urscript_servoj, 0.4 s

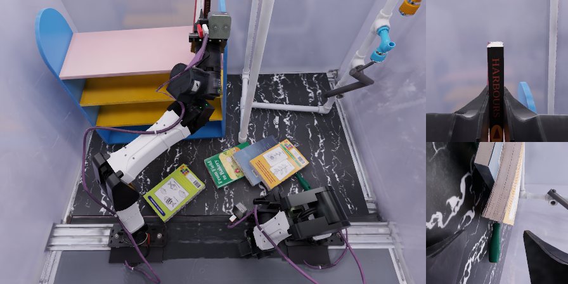R joints 102 103 32 -56 72 48, 128 -169 54, 97 2 -25, 25 -16 96, 68. L joints -51 100 108 37 -40 42, 384 43 590, 84 0 54, 8 -99 -12, 14. Camera -181 18 963, 51 2 -86, 0 -100 -3
servoj([1.7865, 1.7996, 0.5505, -0.9771, 1.2582, 0.8454]) # right
rq_move(79) # right
servoj([-0.8832, 1.7397, 1.8781, 0.6453, -0.7060, 0.7311]) # left
rq_move(219) # left

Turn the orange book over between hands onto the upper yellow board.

servoj([1.7887, 1.8011, 0.5537, -1.0042, 1.2613, 0.8617]) # right
servoj([-0.8678, 1.7329, 1.8857, 0.6455, -0.6691, 0.7254]) # left
rq_move(255) # left
